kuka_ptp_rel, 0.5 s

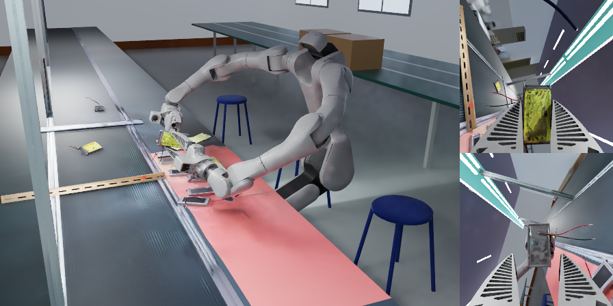R joints 11 -56 -110 -70 125 -40 63, 559 -55 248, 17 99 1, 28 -4 -96, 86. L joints 9 53 93 -71 -133 30 -60, 594 30 248, 34 -91 23, -29 13 95, 54. Camera 965 1688 815, -32 -88 -34, -94 34 0

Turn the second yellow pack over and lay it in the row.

R: PTP_REL {A1 -0.05, A2 0.01, A3 0.13, A4 0.11, A5 -0.08, A6 -0.10, A7 0.04}
R: GRIP(87.3)
L: PTP_REL {A1 0.08, A2 0.18, A3 -0.08, A4 -0.16, A5 0.09, A6 -0.02, A7 -0.02}
L: GRIP(41.8)
